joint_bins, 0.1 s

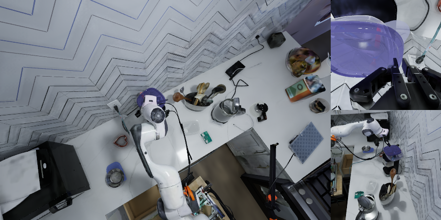R joints -4 28 -21 -57 25 112 -29, 782 -189 348, 51 4 -86, -8 100 0, 15. Camera 426 -112 1348, 24 -18 -95, -60 -80 0

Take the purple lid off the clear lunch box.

128 128 128 127 128 128 128 0
